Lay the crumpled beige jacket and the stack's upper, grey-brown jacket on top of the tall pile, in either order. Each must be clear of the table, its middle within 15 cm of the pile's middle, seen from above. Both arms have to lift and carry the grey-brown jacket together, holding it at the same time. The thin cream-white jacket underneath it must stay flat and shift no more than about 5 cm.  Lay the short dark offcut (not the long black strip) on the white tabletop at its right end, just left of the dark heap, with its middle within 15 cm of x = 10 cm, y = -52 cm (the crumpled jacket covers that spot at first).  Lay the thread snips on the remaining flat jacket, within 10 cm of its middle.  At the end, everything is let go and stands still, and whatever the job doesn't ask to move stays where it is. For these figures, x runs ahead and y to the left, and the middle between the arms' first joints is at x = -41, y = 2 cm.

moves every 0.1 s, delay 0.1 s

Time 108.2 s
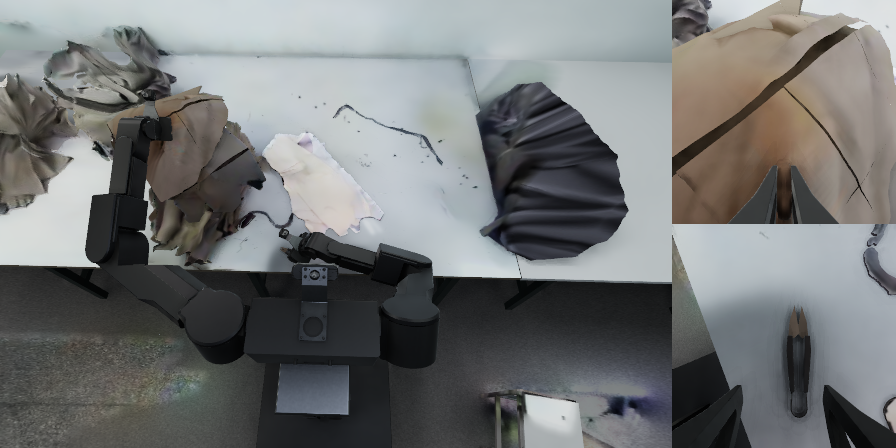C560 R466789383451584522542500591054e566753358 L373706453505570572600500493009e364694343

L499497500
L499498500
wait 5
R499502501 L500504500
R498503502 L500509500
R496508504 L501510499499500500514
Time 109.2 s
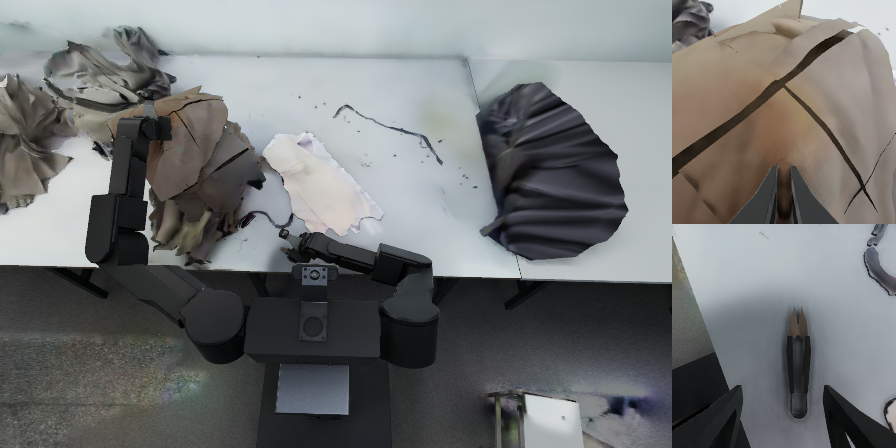C560 R466789384451584522542500591054e566753358 L372706453505569573600500493009e364694343

R493511505 L501510499498500500513
R492515506 L501503498500501500530
R491516507 L501499497501501499521
R493514507 L500487491503500499512
R494511506 L501476486505500499500
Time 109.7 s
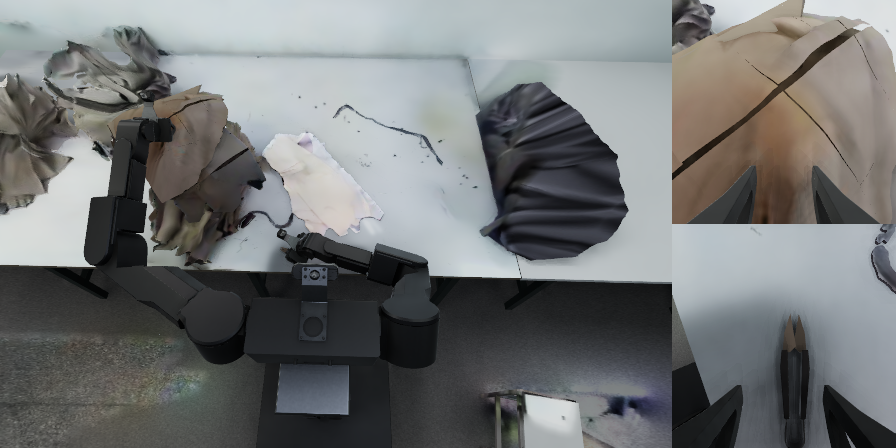C560 R463795386451584522541500591054e563754359 L372705452504567574600500494038e363694341

R496509505 L502471485506501500500
R496506503 L502471481507501500500
R497504502 L503471478507501499500
R497502501 L501472477507502500500
R498501501 L499478474506501500500
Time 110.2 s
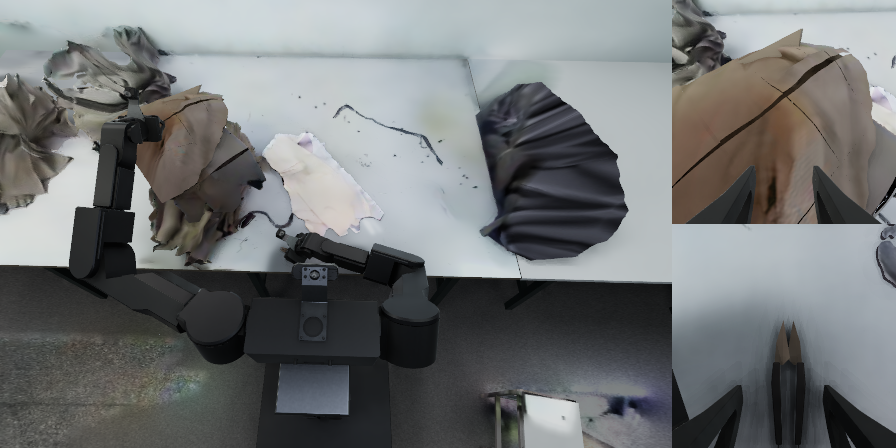C560 R461799388451585522542500591054e561754359 L370692443505558581600500494038e358693332

R498500500 L499483471504501499500
R497499500 L499487470503501500500
R497499499500499500460 L498491473503501500500
R498499499500499500460 L501493476503502500500
R499499500500500500461 L500496479
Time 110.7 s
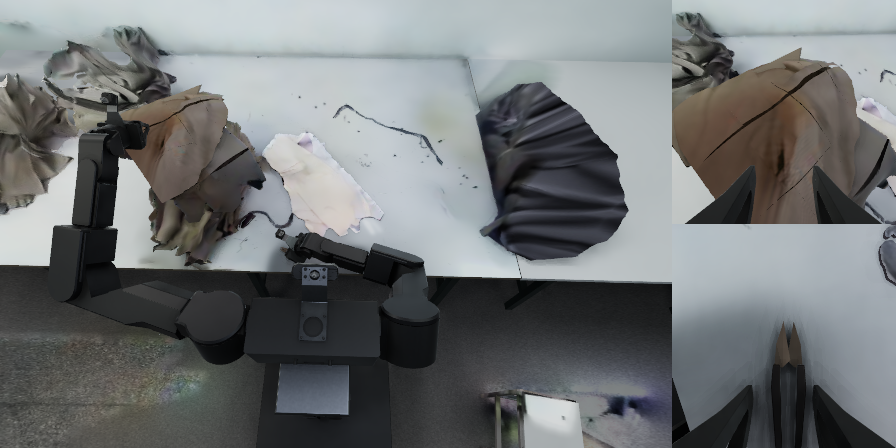C560 R461799388451585522541500591030e560754359 L368682430506550586600500494038e354691319

R500499501500500500481 L500497483501500500500e497502484
R499498501500500500488 L501498488
R499498501500500500488 L503504494
R499498501500500500488 L502502495500501500500
L501502494
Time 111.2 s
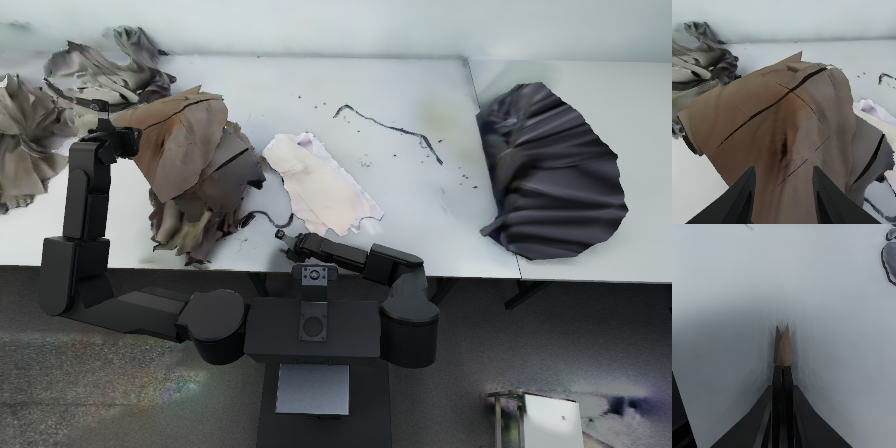C560 R461799388451585522541500591013e560754359 L367679423505547588600500494038e352691311

R500499502 L500502492
L500501493500501499500
L501502494
L500503494
L502503496
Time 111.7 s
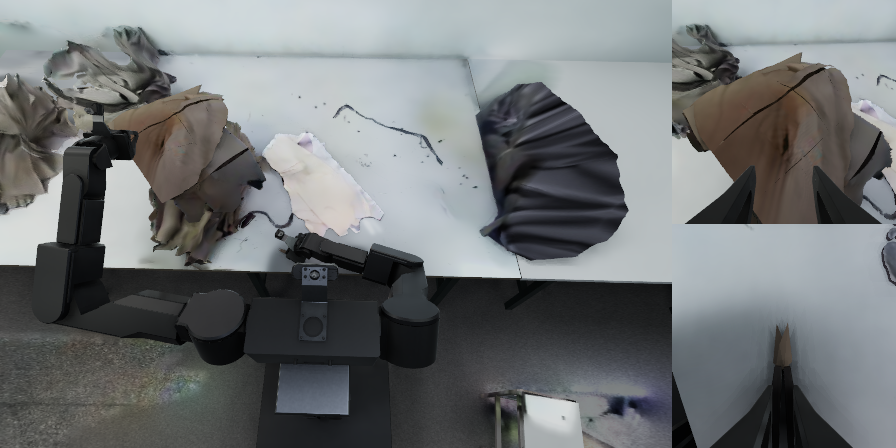C560 R461799388451585522541500591013e560754359 L365677419505546589600500494038e351690308

L503504499
L502505500
L502505501
L502505501
L502505501
L501504501
L501503501
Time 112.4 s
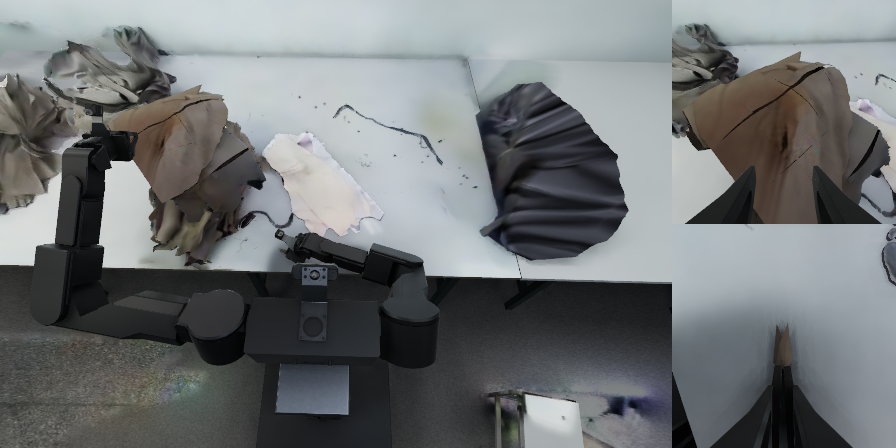C560 R461799388451585522541500591013e560754359 L366677419506546588600500493038e351690307

L501502501
L501502501
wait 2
R501493501
R501487503
R500469506
R499452510
R501438527504502504490
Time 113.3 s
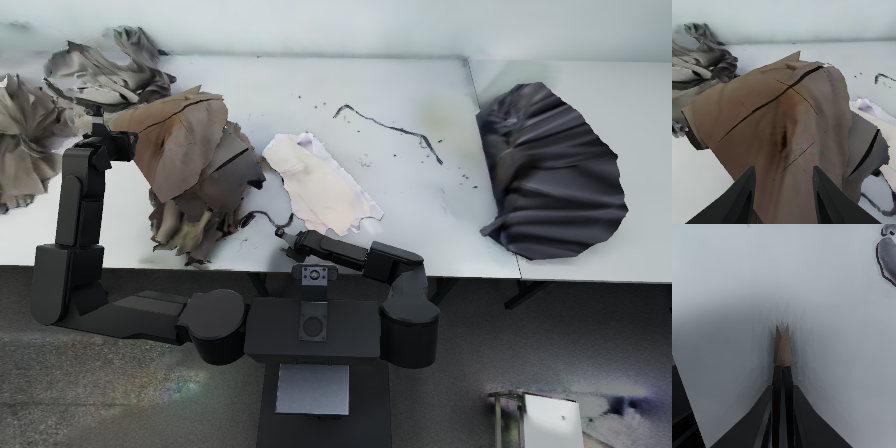C560 R462795389454587520542501591013e560752361 L366678419506546588600500493038e351690307

R506438538504504504490
R514456552503512503490
R520473561503519502490
R525492566501521501490
R526499567501520501490
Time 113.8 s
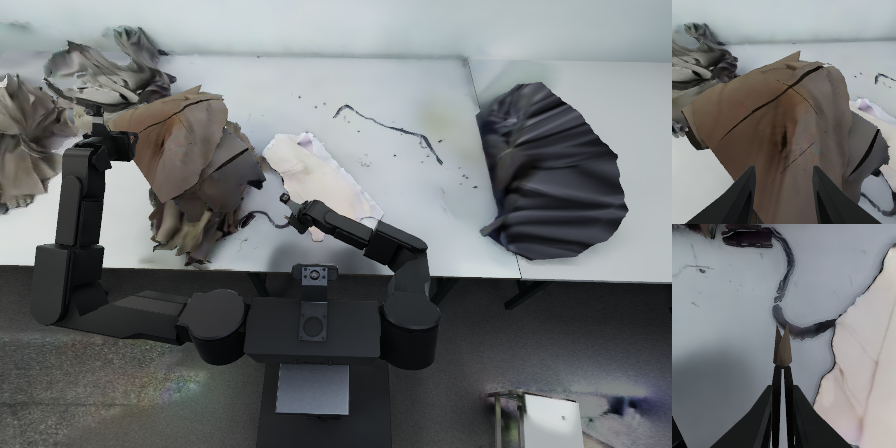C560 R467775411455584532557500582013e561742368 L366678419506546588600500493038e351690307

R526497569501520501490e492494505
R524496568501520502490e488493507
R523500567501521503490
R526504567501521501490
R522513556500518500490
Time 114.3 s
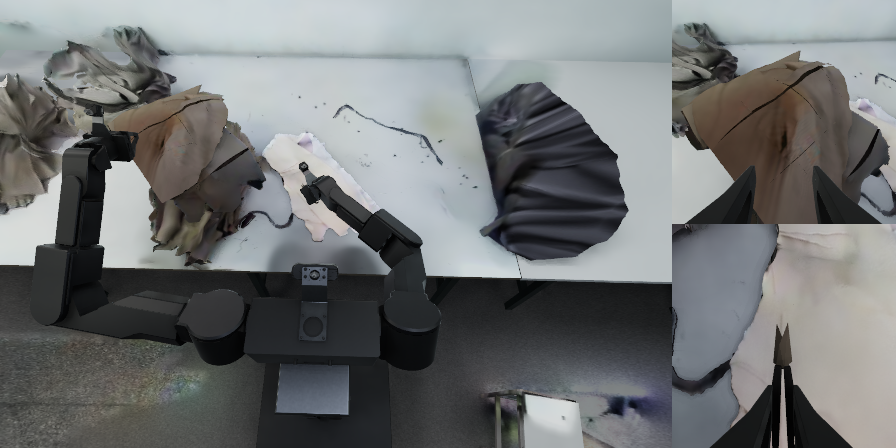C560 R479775443466581547581500559013e557739371 L366678419506546588600500493038e351690307

R518522545500514500490
R512528529499508500490
R510529520498504499490
R509527515
R506525513
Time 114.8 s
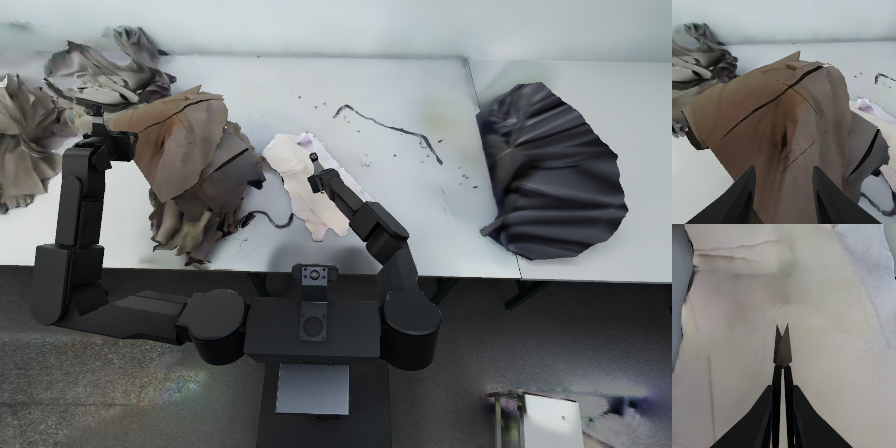C560 R485785460473581553589499546013e547735375 L366678419506546588600500493038e351690307

R503524508
R503523506
R503515504
R504509504
R502501503
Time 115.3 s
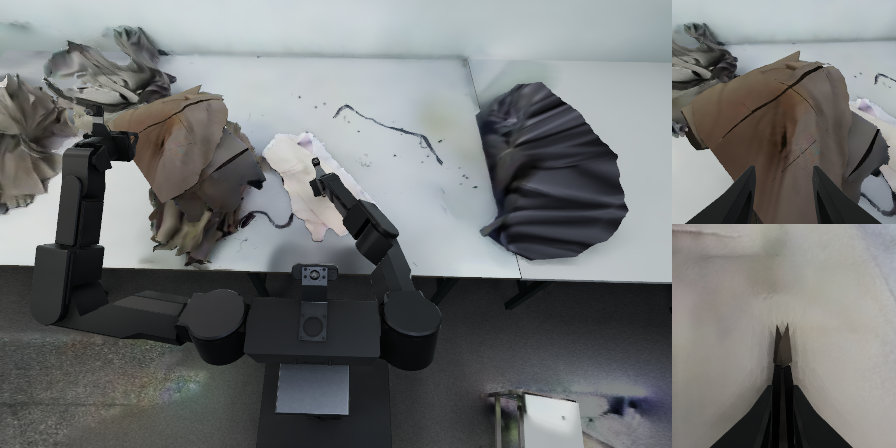C560 R486796463474581552589500545013e539733376 L366678419506546588600500493038e351690307

R501498502
R500498501500500500514
R500498501500499500510
R500497501500500500514
R499496501501500501506
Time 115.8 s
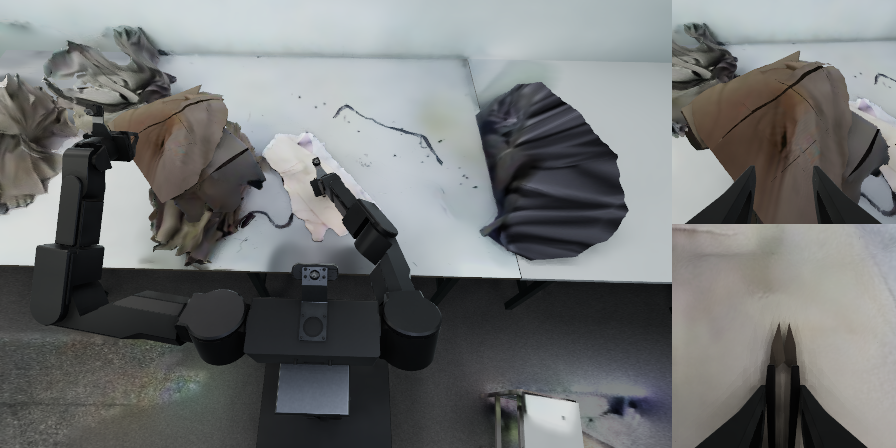C560 R486796463474581552589500545024e539732376 L366678419506546588600500493038e351690307

R498484496501499501516
R499474491500499500513
R494459480502498502507
R491455468
R471468453504489505500
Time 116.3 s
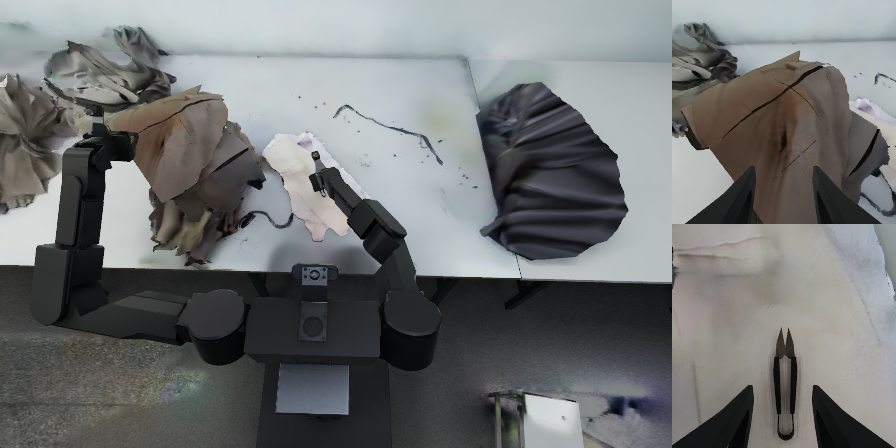C560 R486784460476582552591499543040e546734375 L366678419506546588600500493038e351690307

R455482446508482507500
R453502441506481506500
R455514440505483505500
R459515444505485504505
R457513443505484504505
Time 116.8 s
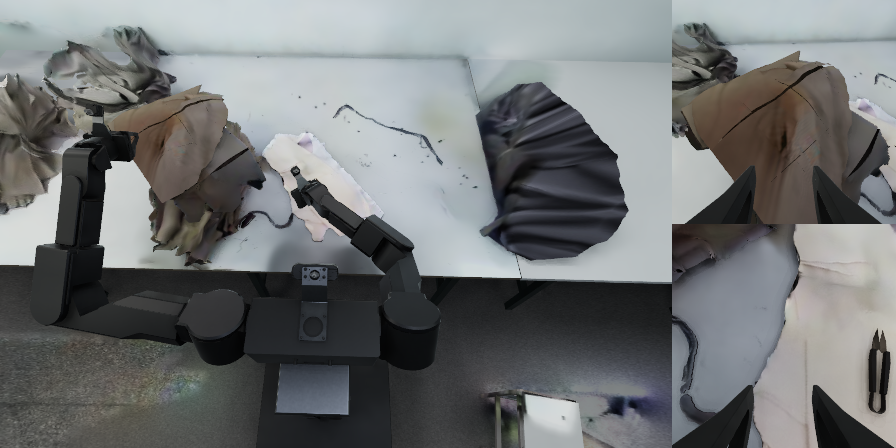C560 R466776437456573553577501563040e551744369 L366678419506546588600500493038e351690307

R453516452504485504500
R450520460503486504500
R453525479501492502500
R463532496
R480532505497501497500
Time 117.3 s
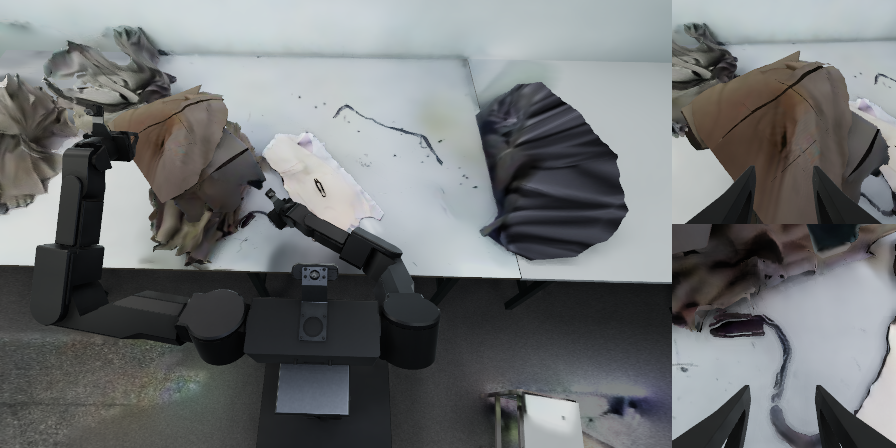C560 R443781422440564548563500578044e543749366 L366678419506546588600500493038e351690307

R491526505497501497500
R499515503
R502509502
R500504499
R500503499
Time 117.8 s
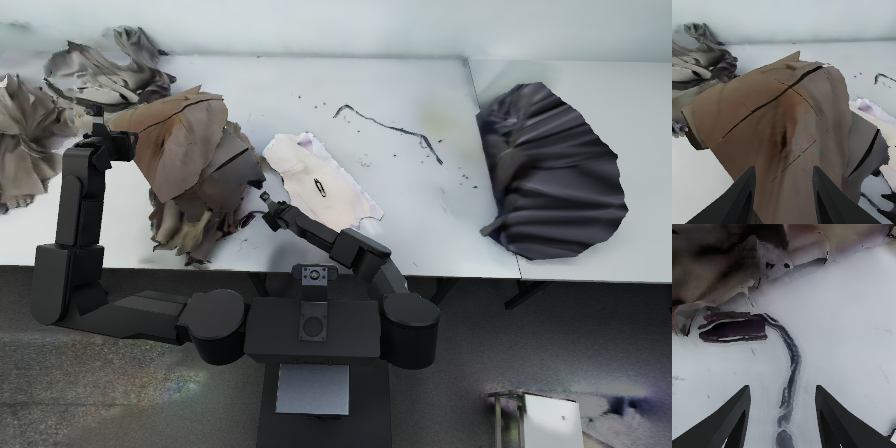C560 R439788424442567547563501577044e535749366 L366678419506546588600500493038e351690307

R499503499
R500503499
R500502499
R499501498
R499502498
R499501498
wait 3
R499504501
R498509503501501500500
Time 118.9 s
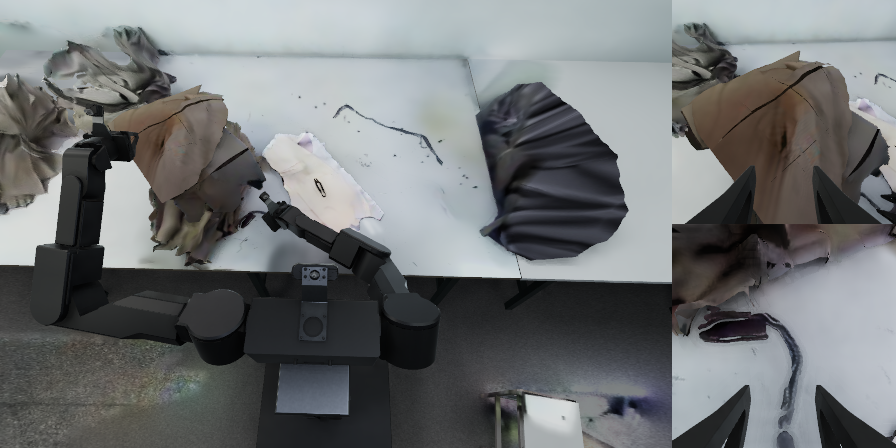C560 R438789424442566547563501578044e535749366 L366678419506546588600500493038e351690307

R498515505
R498519504
R500519503
R501517503
R501515502
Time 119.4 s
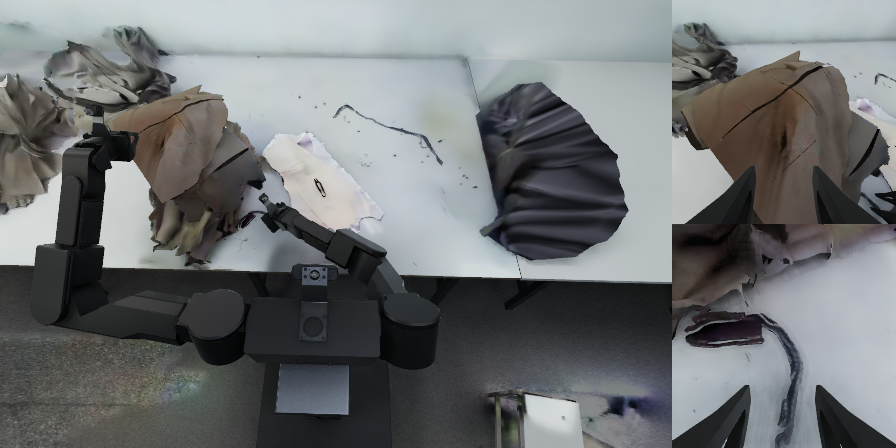C560 R437794426442566548564500577044e531749366 L366678419506546588600500493038e351690307

R500515501499502499500
R500515501e493496502
R499515500e493495502
R502512502
R504505506
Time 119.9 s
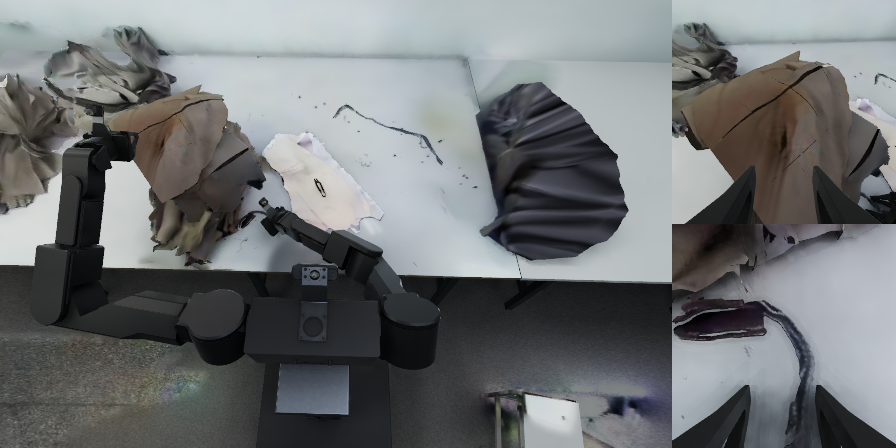C560 R435799425442566548564501577044e529748366 L366678419506546588600500493038e351690307

R505506504
R505506504
R505506503
R506505503
R506506503499501498460
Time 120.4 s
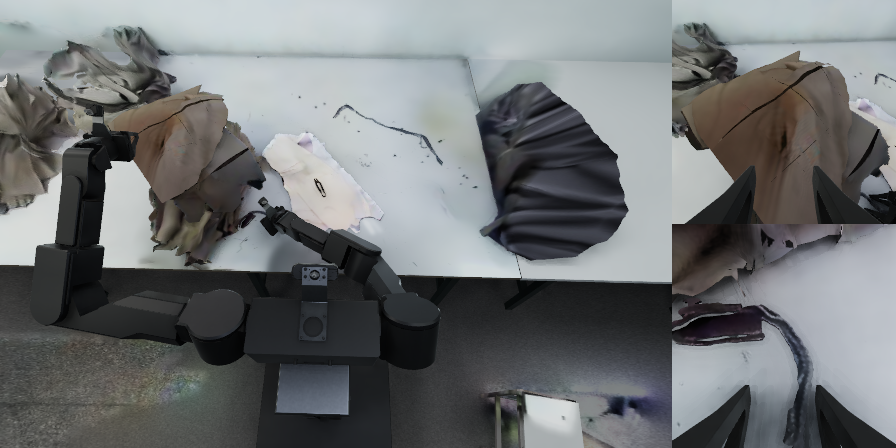C560 R435799426442565548564501577044e528747366 L366678419506546588600500493038e351690307

R506506503499501498460
R503504500499500499471
R501504497499500500487
R501504497499500500487
R501504497499500500487
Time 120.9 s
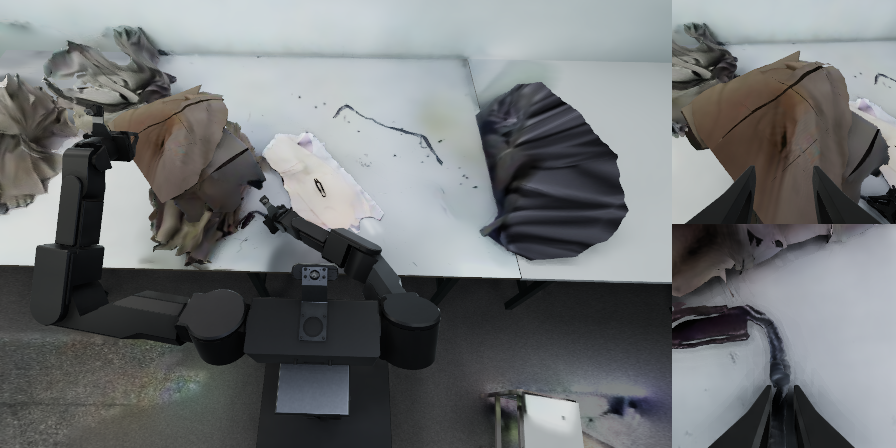C560 R436799428443566549565500576015e528747366 L366678419506546588600500493038e351690307

R501504497
R500504497
R500504497
R500504497
R501503497
R501503497
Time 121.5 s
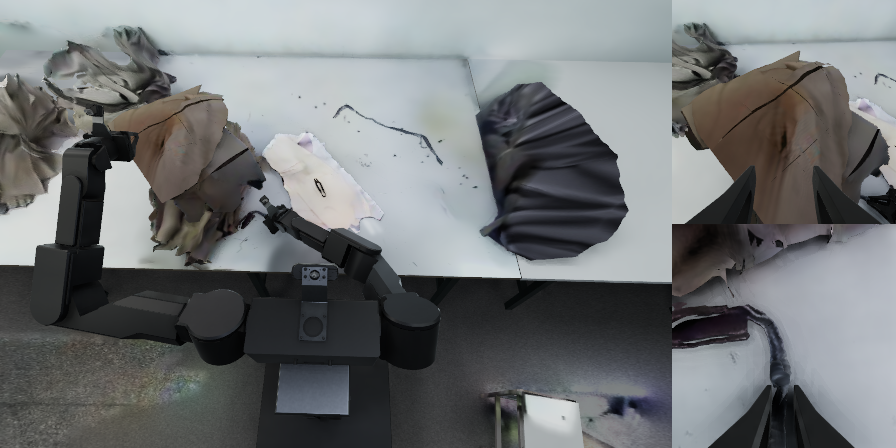C560 R436799428443566549565500576015e528747366 L366678419506546588600500493038e351690307

R500500500
hold
hold
R502501502
R502501501
R502501502
R502500501
R502500501
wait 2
R503494500
R506487499
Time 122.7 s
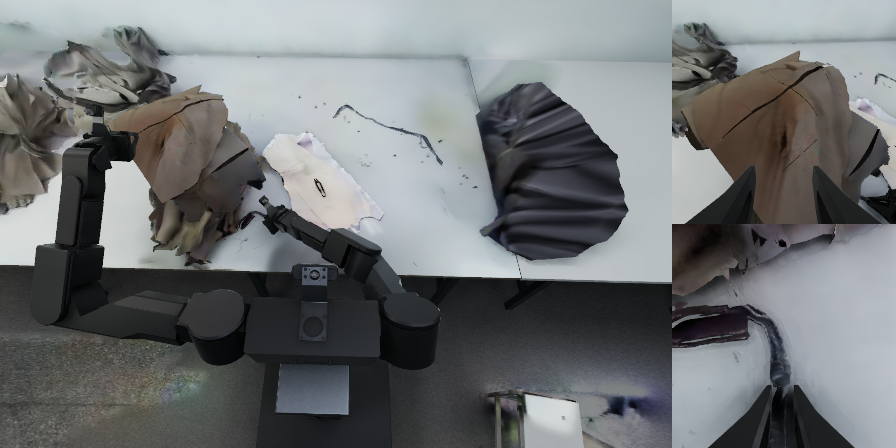C560 R436799427443566548565500576014e529747366 L366678419506546588600500493038e351690307

R513469498
R519451498502500502490
R521431498504499504490
R522418498505498506490
R532417503506500506490
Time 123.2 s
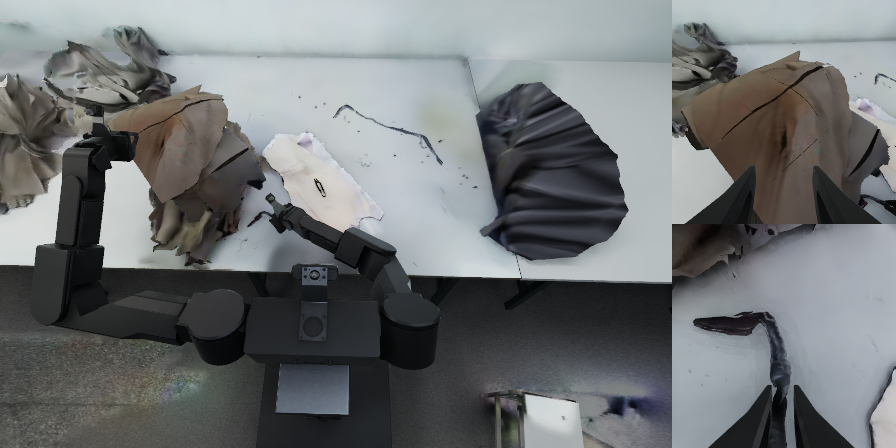C560 R446789422447572545565501576014e541748367 L366678419506546588600500493038e351690307

R544422508506503505490
R556441511505509504490
R562454514505514503490
R564469514504515503490
R565478514504514503490
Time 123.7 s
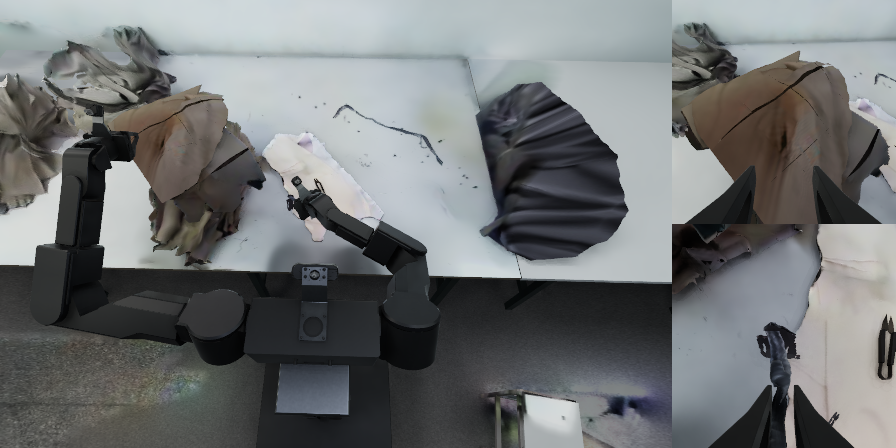C560 R472768425454570554577501564014e564745366 L366678419506546588600500493038e351690307

R568488513503515502490
R570490515502515501490
R568488515502515502490
R568486516503515502490e534501478
R568488515503515501490e532501477
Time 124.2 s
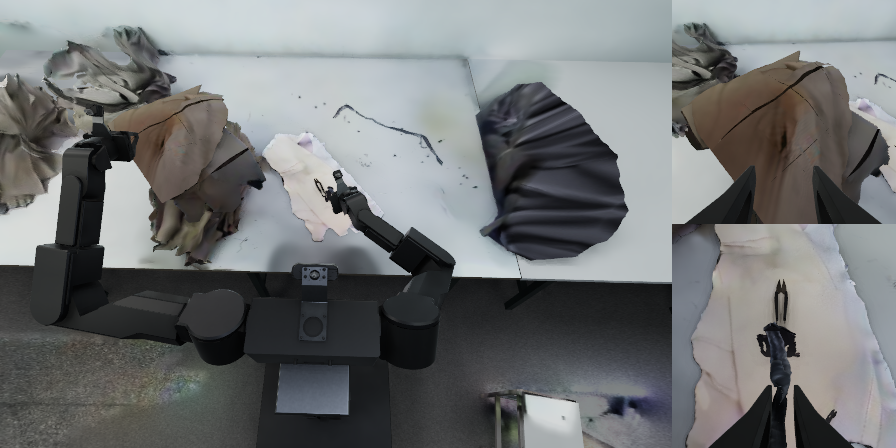C560 R507767431470570565591500542014e583745357 L366678419506546588600500493038e351690307

R568490515503515501490
R570488516503515501490
R572488517502516501490
R573490518502516501490
R574492518502517500490
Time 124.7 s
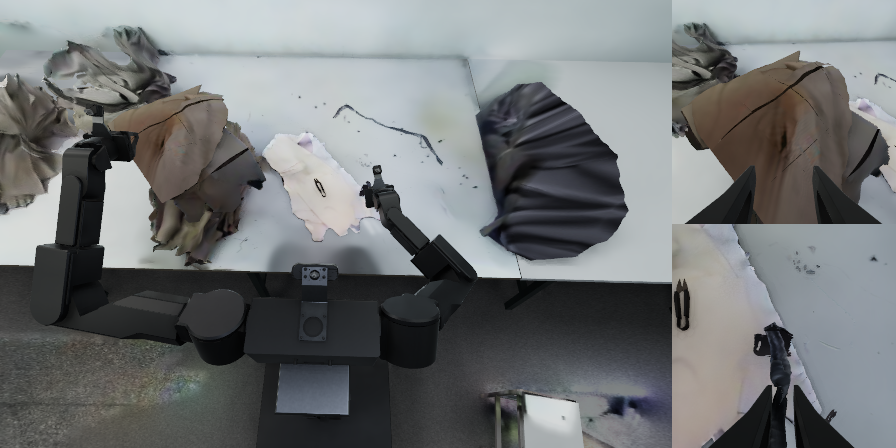C560 R540767436486570570598501519014e597743347 L366678419506546588600500493038e351690307

R576493518501517500490
R575493517501517500490
R577494517502518500490e513495489
R575496516502517500490e510496491
R569505512502514500490
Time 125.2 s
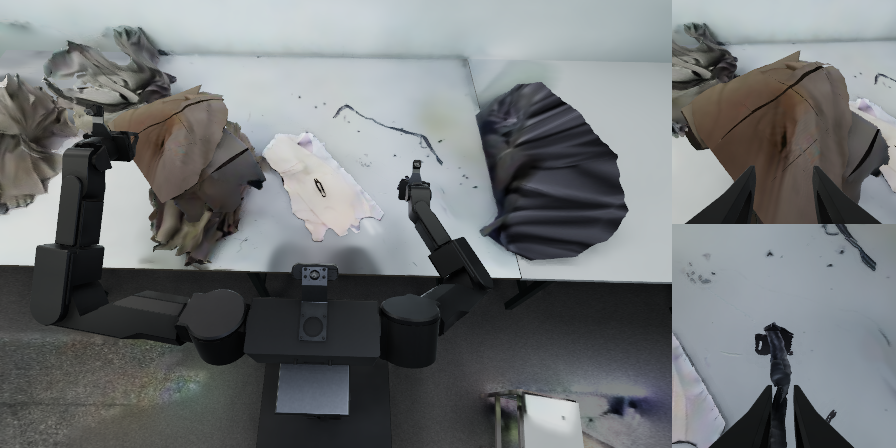C560 R574769442505571570600501492014e605740340 L366678419506546588600500493038e351690307

R564511508501510500490
R557518502500506500490
R554520500501504499490
R549523498502503500490
R548524497501503500490
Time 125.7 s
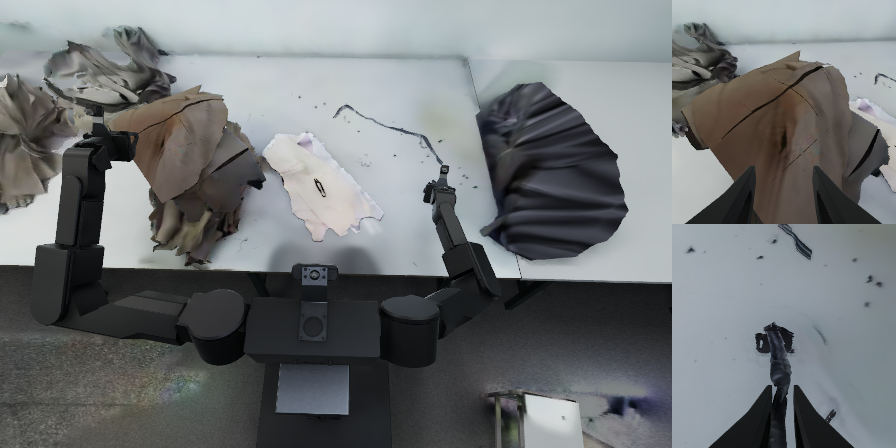C560 R599779444512571570599500483014e609739335 L366678419506546588600500493038e351690307

R548525497500503500490
R549525497501504500490
R550524497501504500490
R551525497501504499490
R546518496500504500490
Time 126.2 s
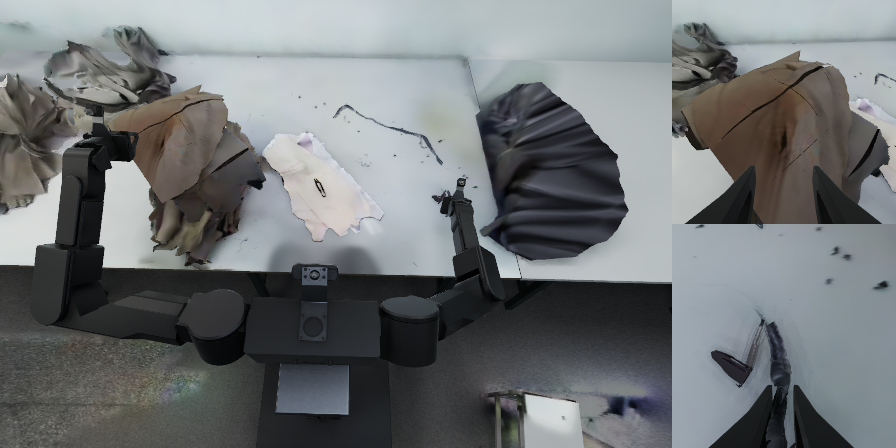C560 R618794441511570570599500483014e610739333 L366678419506546588600500493038e351690307

R538508497500503500490
R523493505
R518494504501503499490
R510493504
R505492504
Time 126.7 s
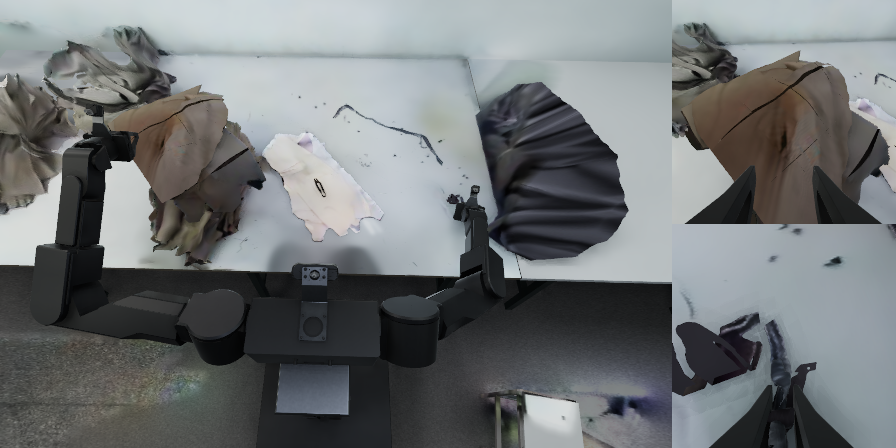C560 R630800439513571569598501481014e611737334 L366678419506546588600500493038e351690307

R503492505502500499514
R502492505502500499510
R503491505502501500516
R502489505502500500508
R500477496502500499515
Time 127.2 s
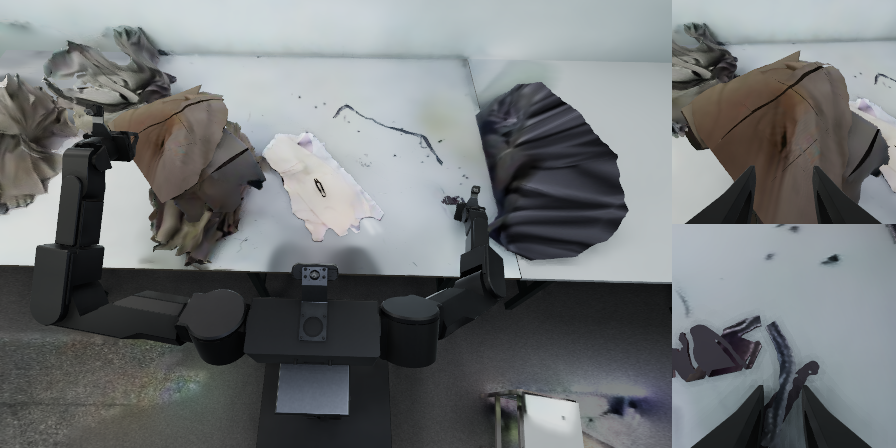C560 R630800438513571569598501481027e612737333 L366678419506546588600500493038e351690307

R498464488502500499511
R491446478503498500506
R486435473504498500500
R480429474506495499500e524485455
R478431475505495500500e520483461
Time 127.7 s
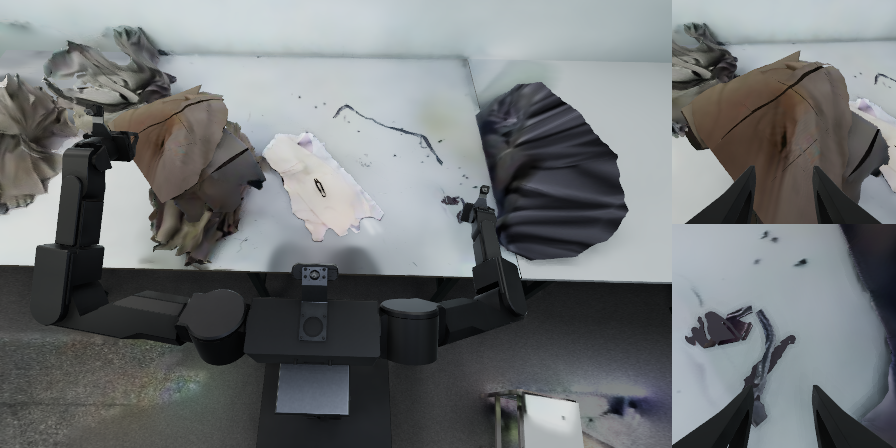C560 R631784426516574566597499477040e620732320 L366678419506546588600500493038e351690307

R482448483505496501500
R486462490505496499500
R492479496503498500500
R493491499
R496494502
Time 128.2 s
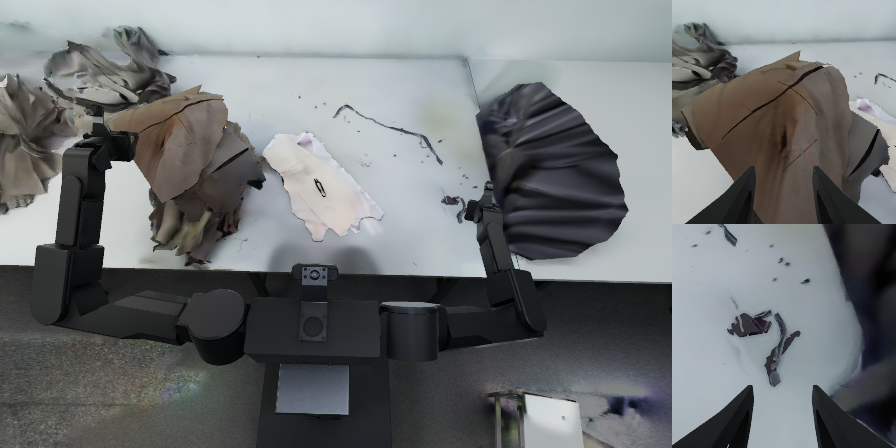C560 R627767419514572568598500480040e625727309 L366678419506546588600500493038e351690307

R497494502
R497494502
R497494502
R497495501
R498497501
R499498500
hold
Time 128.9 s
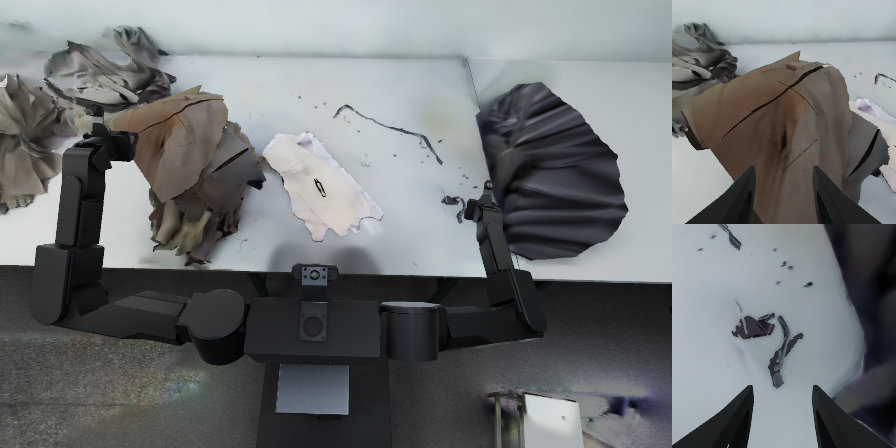C560 R626766419514571569598500481040e625727309 L366678419506546588600500493038e351690307

hold
hold
hold
hold
hold
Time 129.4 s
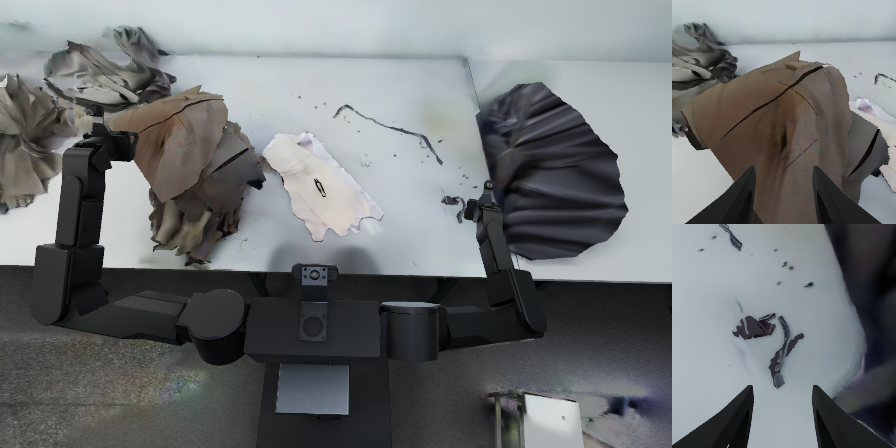C560 R626766419513571569598500481040e625727309 L366678419506546588600500493038e351690307

hold
hold
hold
hold
hold
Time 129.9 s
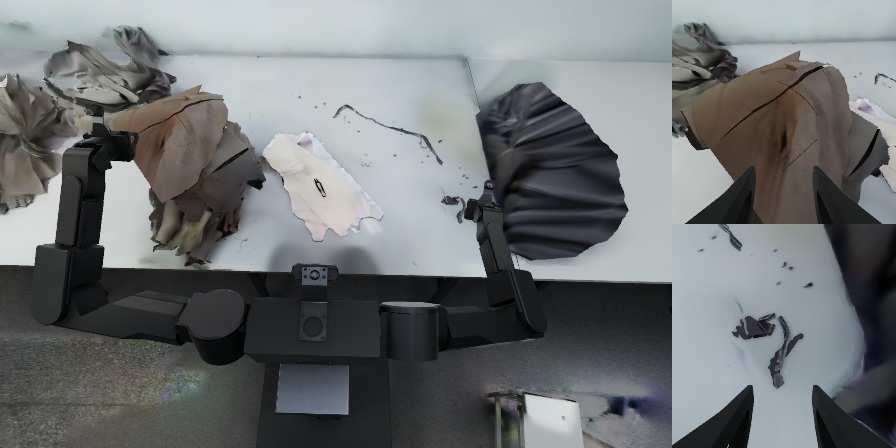C560 R626766419513571569598500481040e625727309 L366678419506546588600500493038e351690307

done
